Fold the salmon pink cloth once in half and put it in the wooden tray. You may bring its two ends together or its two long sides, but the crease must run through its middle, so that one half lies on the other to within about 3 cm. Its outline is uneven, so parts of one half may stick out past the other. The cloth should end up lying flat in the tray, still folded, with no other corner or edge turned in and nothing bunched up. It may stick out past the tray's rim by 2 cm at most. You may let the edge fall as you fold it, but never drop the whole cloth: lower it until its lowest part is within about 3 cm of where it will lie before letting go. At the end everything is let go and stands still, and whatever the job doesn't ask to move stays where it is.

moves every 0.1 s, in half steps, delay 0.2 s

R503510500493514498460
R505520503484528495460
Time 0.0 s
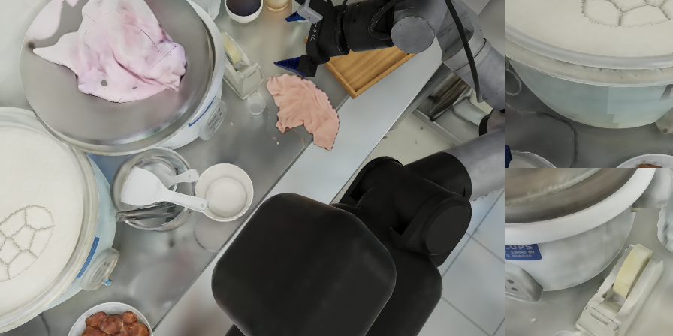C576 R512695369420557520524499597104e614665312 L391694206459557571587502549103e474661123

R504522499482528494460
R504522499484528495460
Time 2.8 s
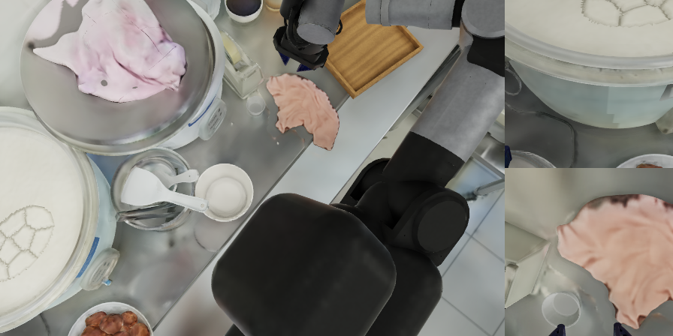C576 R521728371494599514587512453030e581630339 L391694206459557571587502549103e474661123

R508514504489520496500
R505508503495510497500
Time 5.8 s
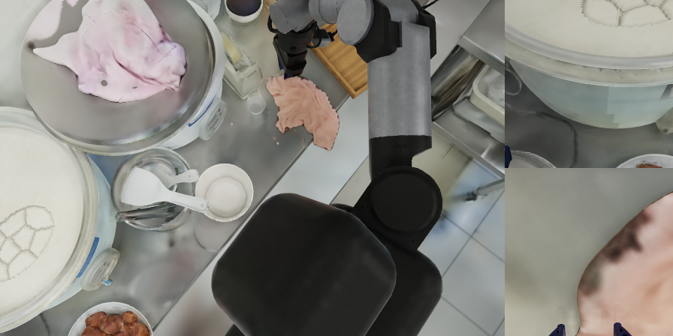C576 R519764384500600500536500407030e549647348 L391694206459557571587502549103e474661123

R497510500
R497510500
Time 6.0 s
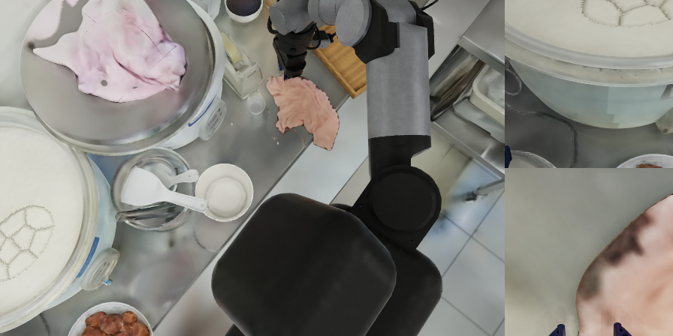C576 R519765384500600500536500407030e549647348 L391694206459557571587502549103e474661123

R498510501
R498508501
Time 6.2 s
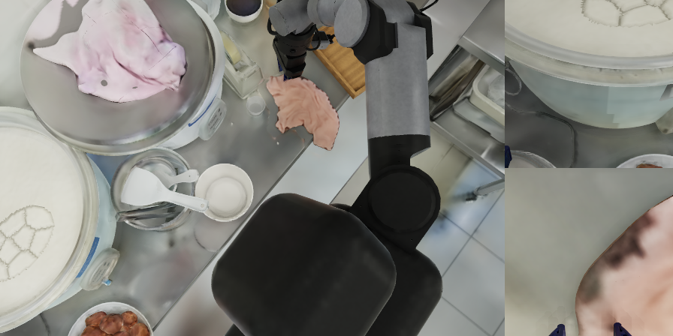C576 R519766384500600500536500407030e549648348 L391694206459557571587502549103e474661123

hold
hold
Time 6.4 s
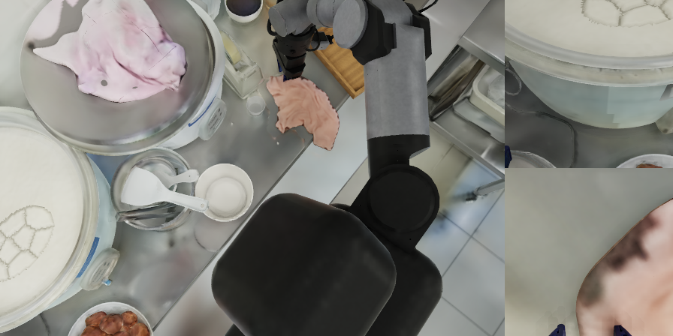C576 R519766384500600500536500407030e548649348 L391694206459557571587502549103e474661123

hold
hold
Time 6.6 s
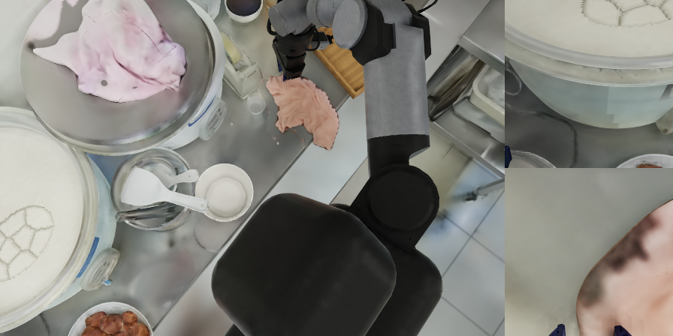C576 R519767384500600500536500407030e548649348 L391694206459557571587502549103e474661123

R499502498500500500469
R500502497500500500469
R502502496500500500483
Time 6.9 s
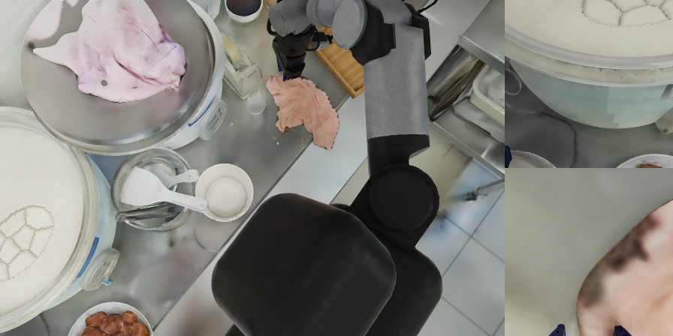C576 R518766385500600500536500407017e548649348 L391694206459557571587502549103e474661123

R503502495499500498490
R503502495499500498490
